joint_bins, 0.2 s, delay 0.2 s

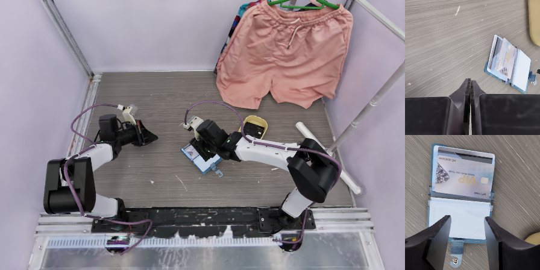R joints 51 92 56 -14 8 0, 263 -12 78, 50 42 -76, 72 -69 10, 42. L joints 3 82 32 11 46 -11, 318 193 87, 58 -69 -44, -39 -70 59, 0. Camera -175 -11 949, 50 1 -87, -1 -100 -2

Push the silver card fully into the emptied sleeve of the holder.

132 126 122 135 133 111 99 104 134 124 149 109 112 0
